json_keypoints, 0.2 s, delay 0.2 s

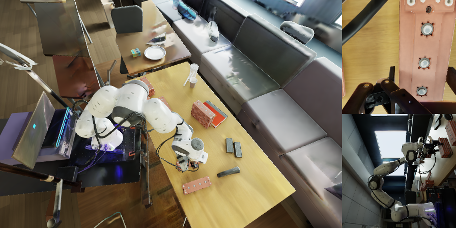R 551 -199 68, 0 0 -100, -26 97 0, 72. Camera 379 -481 1173, 6 53 -84, 100 -10 1
{"arm": {"points": [551.6, -199.1, 188.3, 562.8, -243.4, 68.1, 539.2, -154.4, 68.4]}}

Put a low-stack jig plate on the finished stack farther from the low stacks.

{"arm": {"points": [548.8, -188.0, 213.3, 562.2, -240.4, 93.1, 534.5, -135.1, 93.5]}}
